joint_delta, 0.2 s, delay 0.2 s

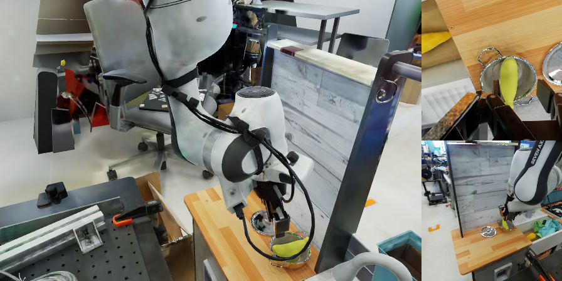R joints 8 46 -4 -119 -16 177 34, 598 46 108, 21 -5 -98, 23 97 0, 44. Camera 263 -387 639, 32 80 -50, 93 -37 0

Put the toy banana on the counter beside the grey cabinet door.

R508514492521499504506499
